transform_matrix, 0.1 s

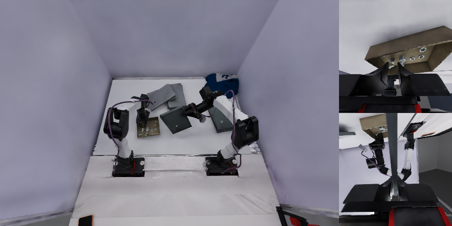R 243 -46 245, -23 83 -51, -97 -18 16, 11. L 262 231 39, -6 0 -100, -13 -99 1, 29. Camera -167 40 969, 50 -1 -87, -1 -100 0
right matrix: -0.043 -0.971 -0.235 0.243 -0.534 -0.176 0.827 -0.046 -0.844 0.161 -0.511 0.245; gripper: 0.011
left matrix: 0.989 -0.133 -0.064 0.262 -0.133 -0.991 0.003 0.231 -0.064 0.005 -0.998 0.039; gripper: 0.029

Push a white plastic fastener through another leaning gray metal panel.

right matrix: -0.043 -0.971 -0.235 0.243 -0.534 -0.177 0.827 -0.046 -0.845 0.161 -0.510 0.245; gripper: 0.000
left matrix: 0.989 -0.132 -0.072 0.260 -0.132 -0.991 0.011 0.233 -0.073 -0.001 -0.997 0.039; gripper: 0.030
